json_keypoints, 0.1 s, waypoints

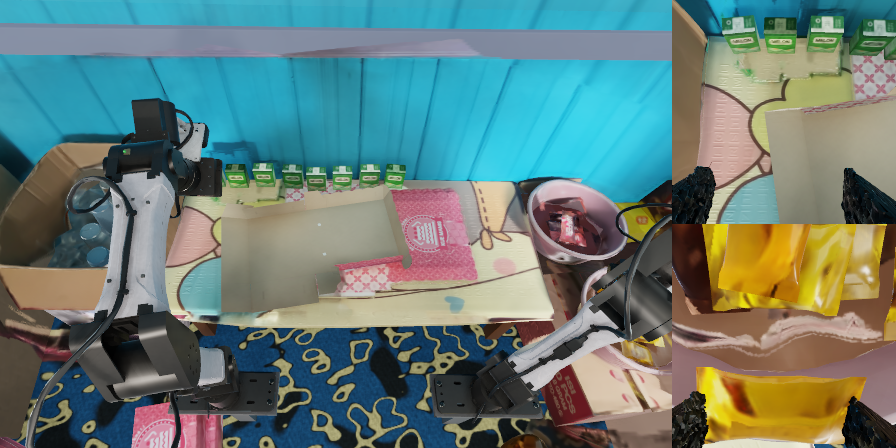R 178 -548 72, -2 6 -100, -98 20 3, 66. L 338 305 264, 57 0 -82, 0 -100 0, 64. Camera -147 49 854, 55 -1 -83, 1 -100 1
{"right": {"points": [181.0, -555.4, 192.0, 220.3, -557.2, 70.8, 136.4, -539.7, 73.7]}, "left": {"points": [269.0, 305.2, 362.5, 337.8, 263.2, 264.1, 337.8, 347.6, 264.3]}}

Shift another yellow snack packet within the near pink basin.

{"right": {"points": [177.9, -549.3, 179.8, 218.7, -558.3, 59.6, 136.3, -538.0, 60.1]}, "left": {"points": [268.1, 304.7, 360.9, 338.0, 263.0, 263.1, 338.4, 347.7, 263.9]}}
